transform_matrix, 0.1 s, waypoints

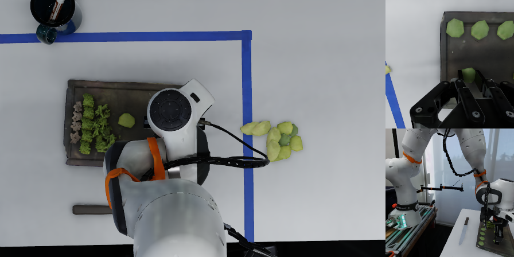R 535 -5 44, 0 2 -100, 18 98 2, 28. Camera 450 -32 1117, 7 -1 -100, -15 -99 0
matrix: -0.983 0.184 0.002 0.535 0.184 0.983 0.019 -0.005 0.002 0.019 -1.000 0.044; gripper: 0.028

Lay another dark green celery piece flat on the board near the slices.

matrix: -0.981 0.192 -0.002 0.526 0.192 0.981 -0.001 0.053 0.002 -0.001 -1.000 0.055; gripper: 0.001
